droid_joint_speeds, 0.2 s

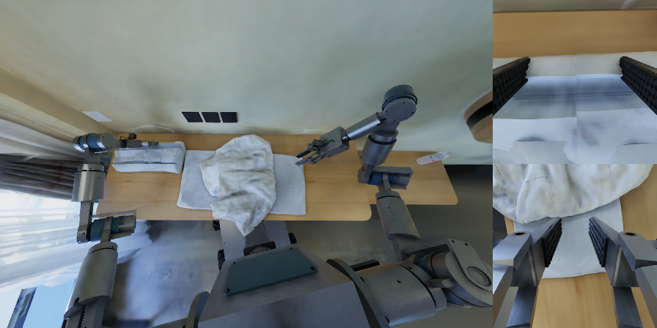R joints 156 -62 -100 -88 75 135 -22, 403 -270 238, 2 42 -91, 90 -41 -17, 32. L joints -142 -68 118 -51 -38 71 7, 735 510 79, 41 -10 -91, -23 -97 0, 92. Camera 246 20 874, 28 -6 -96, -21 -98 0

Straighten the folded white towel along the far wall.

[0.00, 0.00, 0.00, 0.00, 0.00, 0.00, 0.00, 0.65, 0.08, 0.05, -0.02, -0.16, 0.00, 0.06, -0.05, 0.00]
